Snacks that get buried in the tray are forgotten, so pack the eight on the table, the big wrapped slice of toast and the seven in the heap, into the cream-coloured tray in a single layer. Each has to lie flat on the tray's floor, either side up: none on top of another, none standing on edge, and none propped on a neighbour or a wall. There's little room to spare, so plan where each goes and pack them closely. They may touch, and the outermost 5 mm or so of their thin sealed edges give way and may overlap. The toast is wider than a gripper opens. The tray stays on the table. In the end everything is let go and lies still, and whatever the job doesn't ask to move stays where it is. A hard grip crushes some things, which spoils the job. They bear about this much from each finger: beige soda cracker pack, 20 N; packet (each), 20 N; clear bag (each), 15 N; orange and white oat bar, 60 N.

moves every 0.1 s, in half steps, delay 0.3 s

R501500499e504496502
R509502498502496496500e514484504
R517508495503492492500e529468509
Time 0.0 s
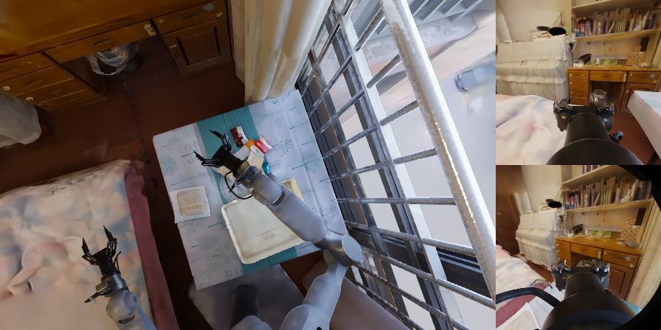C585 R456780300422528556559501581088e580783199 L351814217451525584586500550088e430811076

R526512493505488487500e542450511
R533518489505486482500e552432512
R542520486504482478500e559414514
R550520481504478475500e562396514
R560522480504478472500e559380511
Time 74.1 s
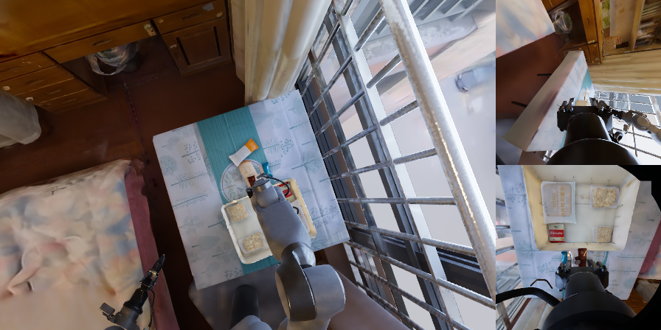C585 R508811259494598521408503460048e531658204 L422800195541541581518409537046e381752046

R518514448
R523520430496500498500
R515512454
R515514457e518502502
R518520448e520504507
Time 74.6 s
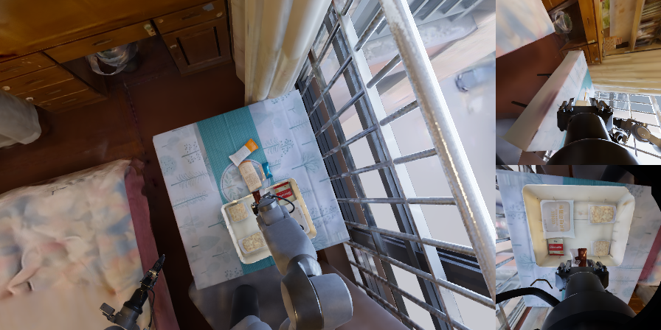C585 R513814245494598520408503461048e534656201 L422800195541541581518409537046e381752046

R522528429497502500500
R514518453
R516520453
R520522447
R525528432
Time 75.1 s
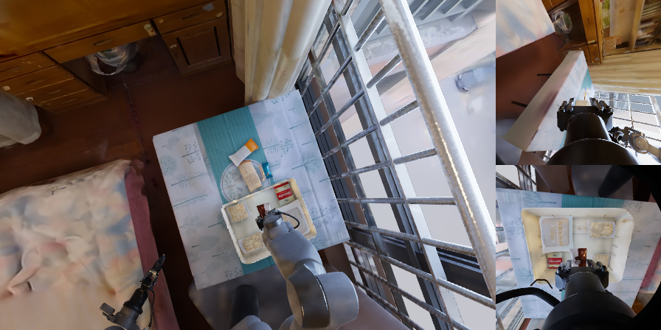C585 R517819232495598519408502462048e536657202 L422800195541541581518409537046e381752046

R516518453
R513516461
R511514468500502500500
R513514464
R510510472
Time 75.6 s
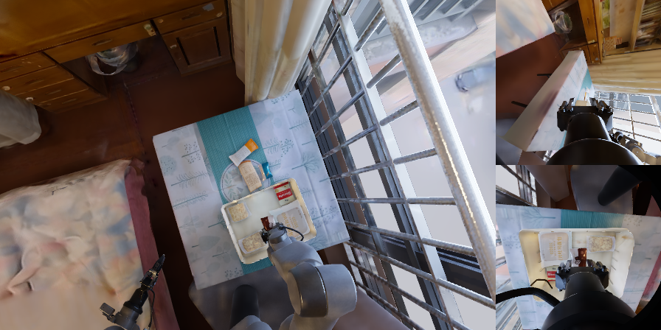C585 R521824220495598519408502462048e537660205 L422800195541541581518409537046e381752046

R508508479
R505506485
R505506487
R505506487
R506506486
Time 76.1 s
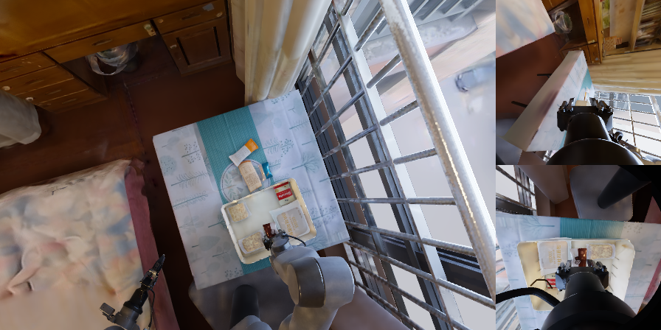C585 R523826214495598518407502462048e537662208 L422800195541541581518409537046e381752046

R506506486
R505504490
R502502496
hold
hold
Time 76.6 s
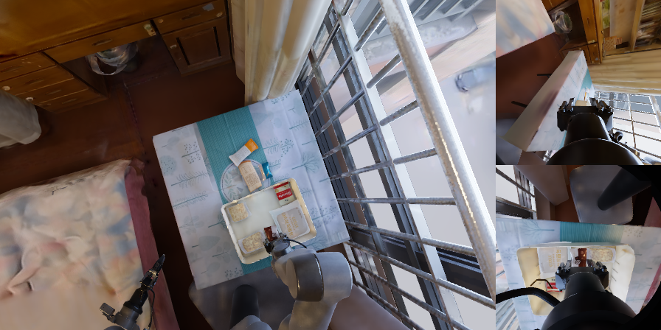C585 R524828211495598518407502463048e536664210 L422800195541541581518409537046e381752046

hold
R499504499
R497510497
R495514494
R496514496
R496510498
R496510501
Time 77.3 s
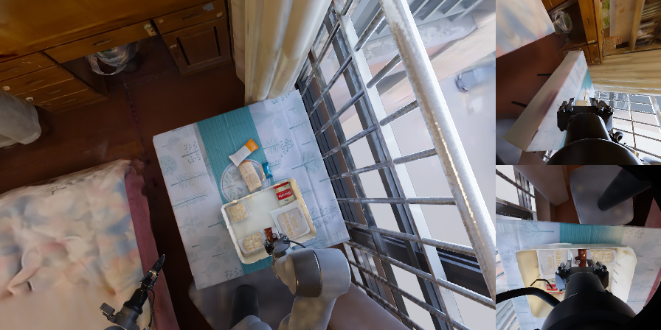C585 R525829210495598518407502463048e536666212 L422800195541541581518409537046e381752046

R497514503
R498516504
R497514503
R497510503
R497512503
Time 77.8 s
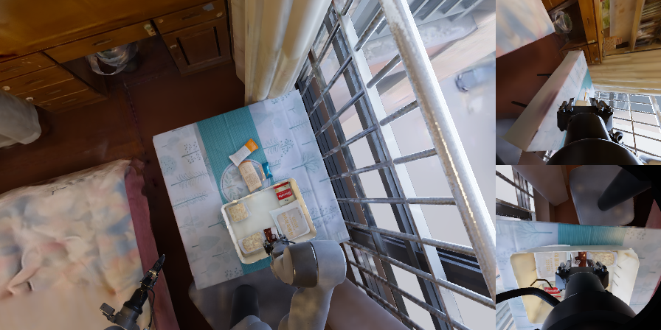C585 R524833209495598518407502463048e535670216 L422800195541541581518409537046e381752046

R497514503
R497516503
R497516503
R498512504e515514511
R498506504e515506505
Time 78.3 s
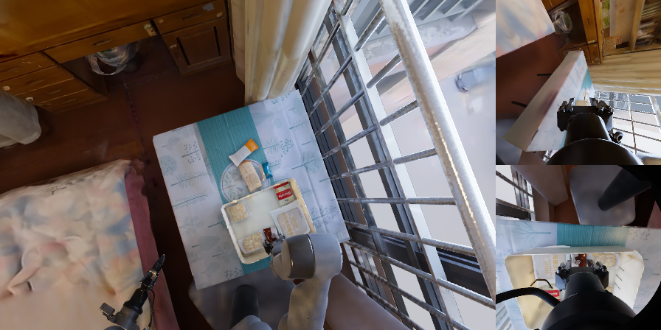C585 R524836209495598518407502463048e535674219 L422800195541541581518409537046e381752046

R497500503
R497500503
R497500503
R497500503
hold
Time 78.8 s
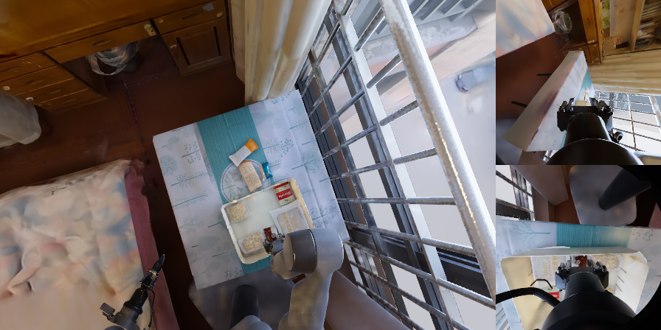C585 R525838209495598518407502463048e536677221 L422800195541541581518409537046e381752046

hold
hold
R499500501499500499514
R500500500499500499512
R499498501500500500508
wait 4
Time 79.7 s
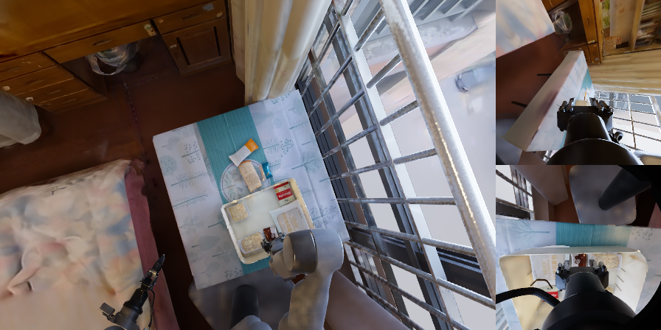C585 R524838209495598518407502462059e536676221 L422800195541541581518409537046e381752046

R501492499
R501482499
R497466511
R490454522
R481440547499498499500
R476432563496498498500
R466430593497498500500
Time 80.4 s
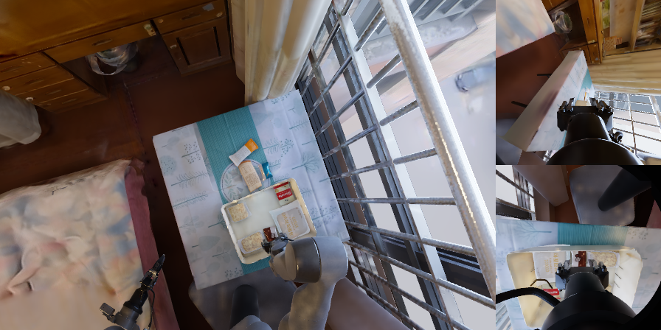C585 R524833210496598517407502462059e537670216 L422800195541541581518409537046e381752046

R464434603496498498500
R464450600499498499517
R466464588500498500517
R470472574499498499512
R479484549
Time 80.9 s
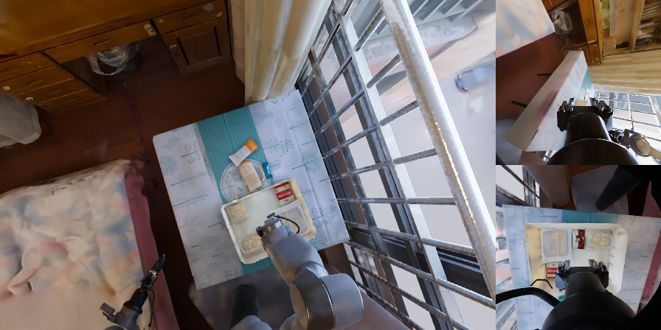C585 R518818226498599510408502461061e538656201 L422800195541541581518409537046e381752046

R478492550500498500500e503512516
R477496556494498500500e499520525
R471492578
R479494554500498500500
R478502550499498499500
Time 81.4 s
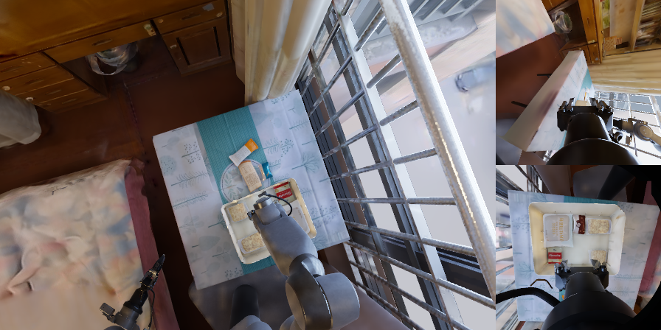C585 R513813241499600508409503459075e536657201 L422800195541541581518409537046e381752046

R475508558496498498500
R470508574497498500500
R472522571497498500500
R474536564
R478540553497498500500
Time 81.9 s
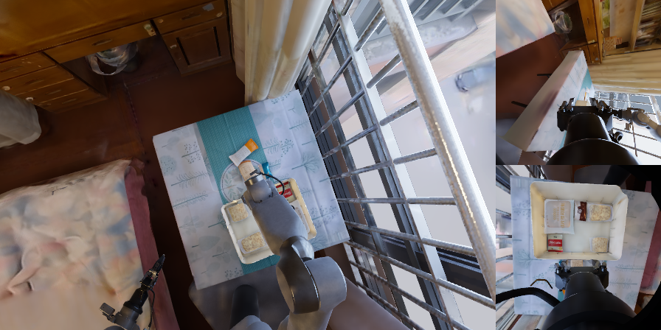C585 R507813255501600505409503458075e532662208 L422800195541541581518409537046e381752046

R484538539e460542531
R489536529e461534522
R496532520500500497500
R498526515
R492520512
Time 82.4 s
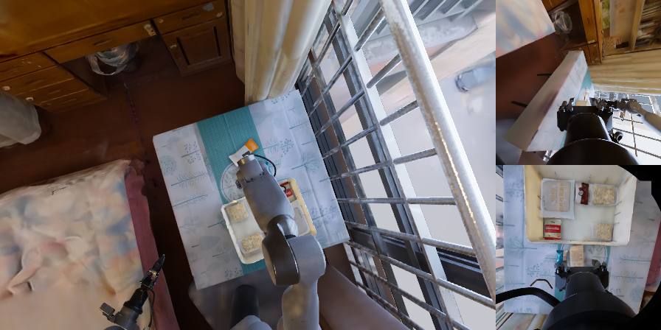C585 R502821268500600503410502456075e525673217 L422800195541541581518409537046e381752046

R492514510
R493512507
R494512505499498501500e480514505
R494514505e477514505
R501516510
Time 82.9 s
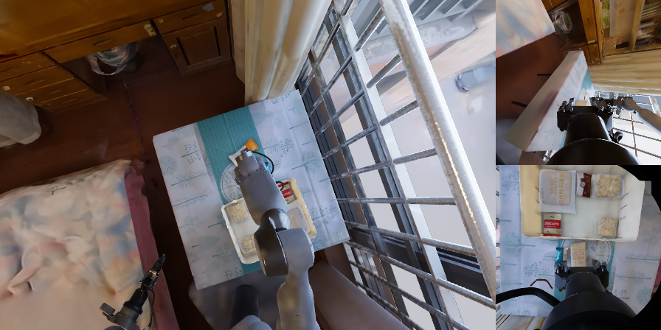C585 R502826271502600503410503457075e520678220 L422800195541541581518409537046e381752046

R501512507
R498506504
R497502503
hold
hold
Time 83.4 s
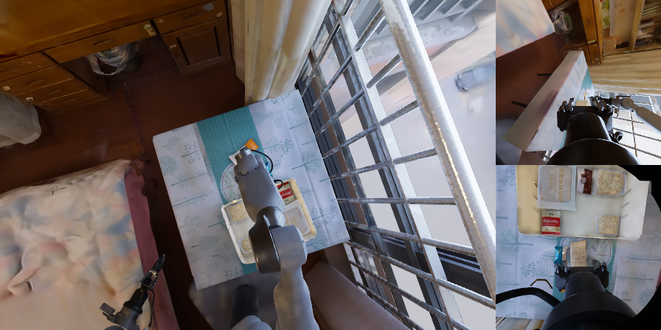C585 R501829272502600502410502456075e517680221 L422800195541541581518409537046e381752046

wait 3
R497506500
R497512503
R499524501499498499500
R498530504
R500534503
R500532503
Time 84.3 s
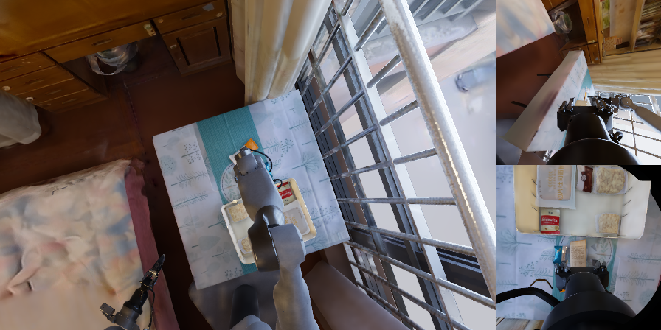C585 R500831272502600502410502456075e517682222 L422800195541541581518409537046e381752046

R501524499
R501516499
R500508500500500500495
R500502500500500500495e487502498
R500500500500500500492e489500497
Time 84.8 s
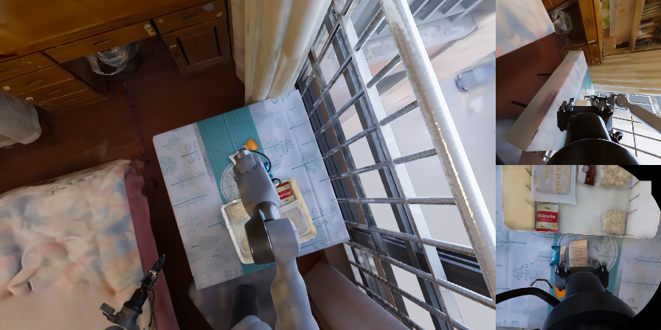C585 R500838273502600502411503455075e515687225 L422800195541541581518409537046e381752046

R504500502500500500492
R507502502500500500492
R506500503501500499492
R504500502501500499492
R501500499500500500492
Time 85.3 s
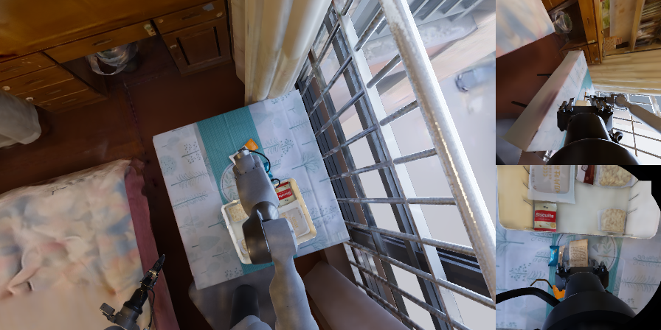C585 R500839272501600502411502455065e514688225 L422800195541541581518409537046e381752046

R503500500500500500492
R503500500500500500492
R503492500500500500492
R503484500500500500495
R499460501500504500495
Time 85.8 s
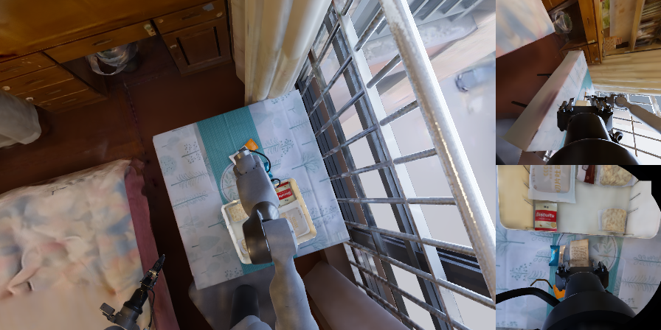C585 R500839273501600502411502455057e514687224 L422800195541541581518409537046e381752046

R497442500499508501506
R494418503500516503500
R496404501500522503500
R496406496500528503500
R501420489500534503500
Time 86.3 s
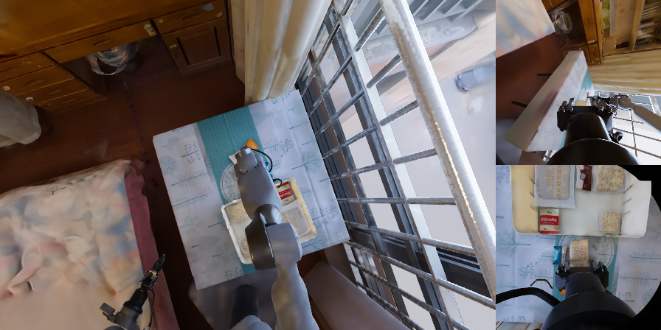C585 R501830273502600501409502459057e515682221 L422800195541541581518409537046e381752046

R508448479500536503500
R511466474500536503500e528466474
R514486465500536503500e539472483
R506494462500538506500
R508500458498538504500
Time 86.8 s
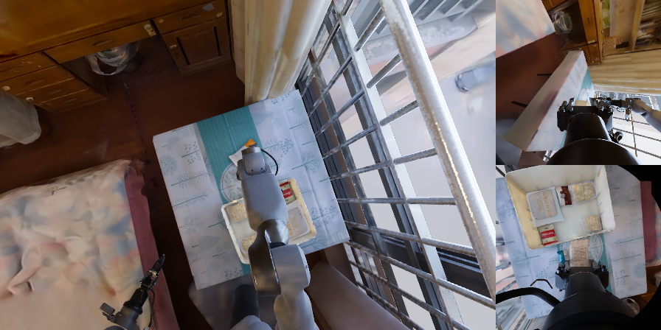C585 R501812271499600501401499484057e517669212 L422800195541541581518409537046e381752046

R516498461500538503500e537480488
R515498462500538503500e552480488
R506498459500538506500
R505498461501536504500
R515498460500536503500
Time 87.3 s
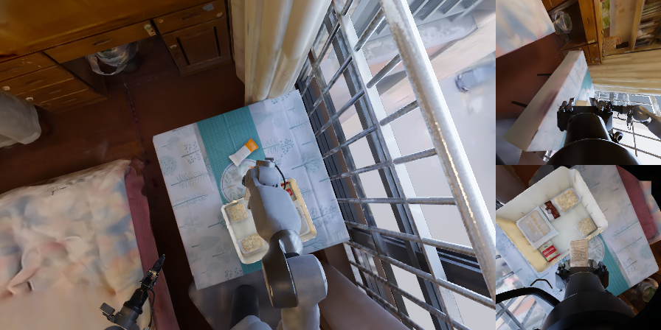C585 R506811263498600502402498519057e524663208 L422800195541541581518409537046e381752046

R515498460500536503500
R513498461501538501500e526482481
R513500461503538503500e529484482
R508500458501538504500
R510502461501538504500
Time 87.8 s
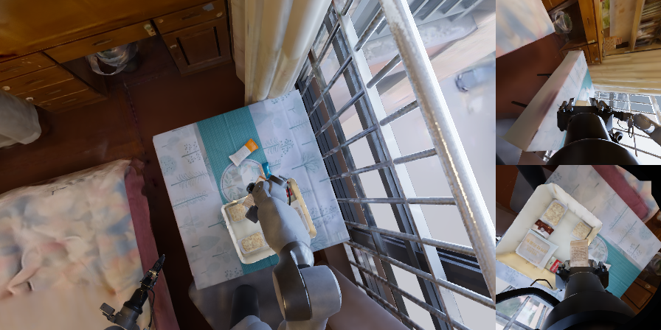C585 R510811254495600504415494552057e529659204 L422800195541541581518409537046e381752046

R512506465503536503500
R510526472503536503500
R505544476501534501500
R502534482499520501500
R496528490500510503500e507518523
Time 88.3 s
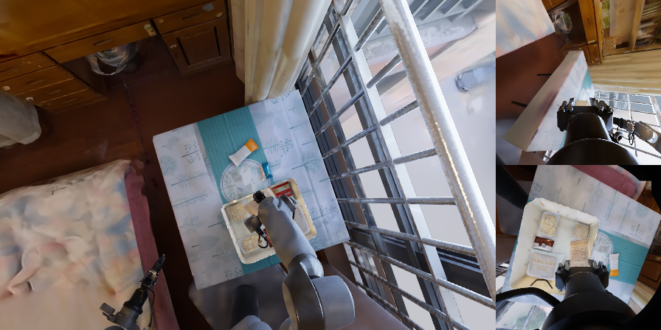C585 R514812244495599509441490580057e534656200 L422800195541541581518409537046e381752046

R494530500503512503500
R495532494500510500500
R493524495500508500500
R493518501501506501500
R494510503
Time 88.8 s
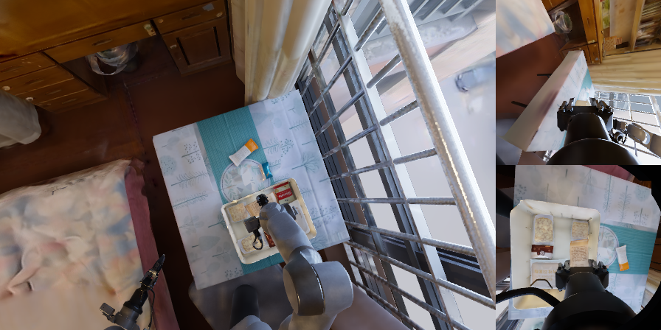C585 R516821241496599510456489589057e535660206 L422800195541541581518409537046e381752046

R494510503501504501500
R493512504
R493514501500504503500
R493514504501504501500
R493510504
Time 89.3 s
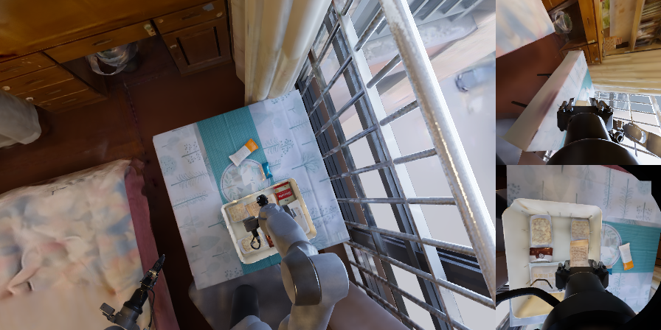C585 R516825241497599511460489591057e534663209 L422800195541541581518409537046e381752046

R491504502
R493498504
R493498504
R493498504
R496498504
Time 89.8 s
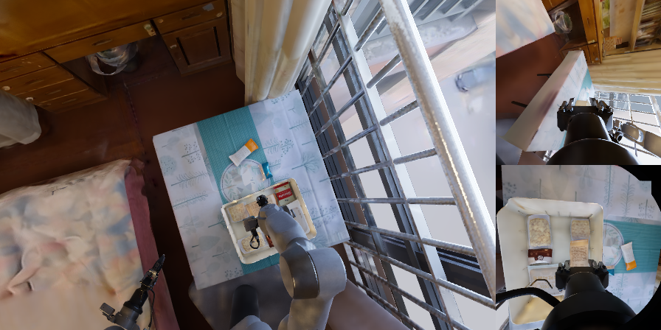C585 R516828241497599511462489592057e534665212 L422800195541541581518409537046e381752046

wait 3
R498504504
R500508508501502501500
R501512507503502503500
R503512506
R504512507503500500500
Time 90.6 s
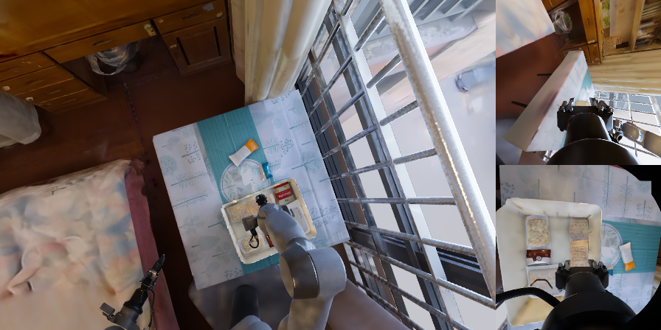C585 R515828242496599512462488592057e534666212 L422800195541541581518409537046e381752046

R502512509
R504514502
R501516499
R501518499
R501516499
